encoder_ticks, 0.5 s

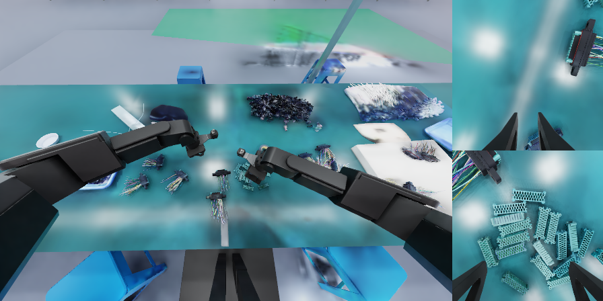R joints -26 33 64 -105 -33 0 74, 429 -97 94, 17 16 -97, 87 -49 7, 82. L joints 44 -38 -72 93 51 -16 -69, 500 140 122, 7 -16 -98, -93 -36 -1, 20. Torso joints 33. Base. Camera 219 25 628, 50 0 -87, 0 -100 0
1756,2428,2777,859,1669,2050,2886,82,2549,1616,1230,3105,2623,1861,1265,20,33,0,0,2048

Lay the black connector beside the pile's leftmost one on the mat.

1582,2573,2870,913,1580,2520,2802,69,2598,1727,1154,3041,2572,1700,1289,21,33,0,0,2048
